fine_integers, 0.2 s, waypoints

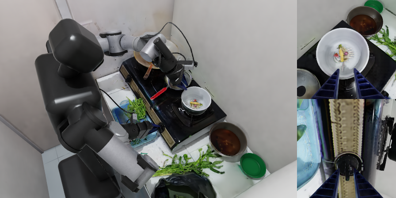R 325 -176 86, 87 4 -50, 50 -2 87, 27. L 510 -132 302, 48 -46 -74, -69 -72 0, 28. Camera 47 -612 1081, 27 52 -81, 89 -46 0
32550,-17559,8595,15905,15935,9593,2705,50994,-13230,30182,25099,-10066,9661,2791

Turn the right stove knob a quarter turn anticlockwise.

30999,-19070,10185,15914,15927,9567,2852,50980,-13240,30165,25102,-10050,9660,2824
